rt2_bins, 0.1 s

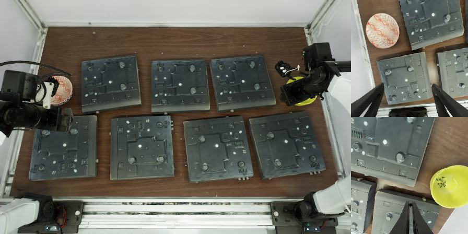R 364 -358 103, 19 13 -97, 38 -92 -5, 4. L 265 362 162, 32 -4 -95, -13 -99 0, 88. Camera -1 6 861, 36 0 -93, 0 -100 0

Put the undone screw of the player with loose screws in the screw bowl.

0 132 118 127 128 130 124 255 128 128 128 128 128 128 0
